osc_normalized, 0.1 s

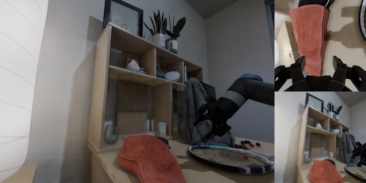R 648 -23 157, 57 38 -73, -51 -53 -68, 59. Camera 581 506 239, 60 -79 15, -80 -60 3

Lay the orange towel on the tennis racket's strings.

[0.025, 0.004, -0.031, 0.025, -0.003, -0.010, -0.39]
